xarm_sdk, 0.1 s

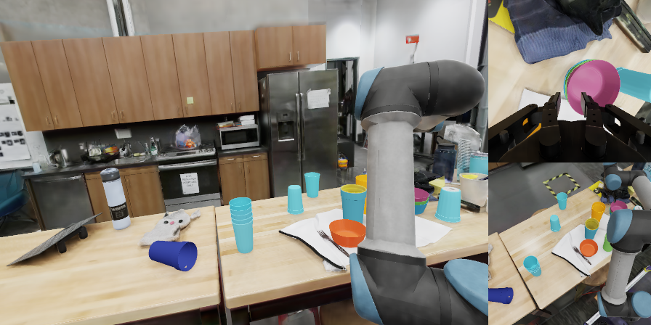R 550 -386 123, -22 -13 -97, -84 -48 26, 32. Camera -211 438 495, 94 -23 -24, -26 -96 -10
arm.set_servo_cartesian([550.3, -385.7, 123.1, 165.0, -0.3, -60.4])
arm.set_gripper_position(316)

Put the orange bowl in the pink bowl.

arm.set_servo_cartesian([550.7, -381.0, 127.9, 165.0, -0.4, -60.0])
arm.set_gripper_position(317)
